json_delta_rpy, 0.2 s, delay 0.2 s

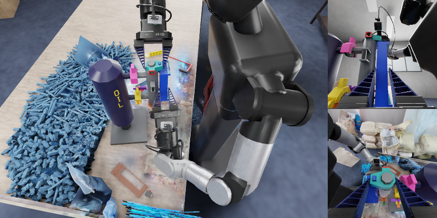R 289 7 433, -1 86 -50, 100 3 4, 65. L 255 31 327, 3 -71 71, -100 -3 1, 35. Camera 278 469 887, -3 -53 -85, -100 5 0

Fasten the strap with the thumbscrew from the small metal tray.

{"right": {"position": {"x": -0.2, "y": -19.2, "z": 11.7}, "rotation": {"roll": 0.2, "pitch": 0.1, "yaw": 0.0}, "grip": 0.59}, "left": {"position": {"x": -0.7, "y": 15.5, "z": -14.3}, "rotation": {"roll": -0.1, "pitch": 0.2, "yaw": -0.1}, "grip": 0.32}}
